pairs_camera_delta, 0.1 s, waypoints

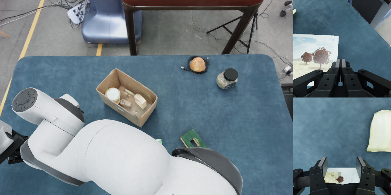R -308 131 768, 0 38 92, 75 61 -25, 46. L -427 228 720, 35 62 70, -62 72 -31, 1. Camera 866, 0 -39 -92

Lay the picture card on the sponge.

R: position x=+42 y=+8 z=-8 rotation rx=-0.6 ry=+1.7 rz=+4.7 grip=-1 | L: position x=+39 y=-6 z=-1 rotation rx=+0.2 ry=+2.1 rz=+4.2 grip=-1
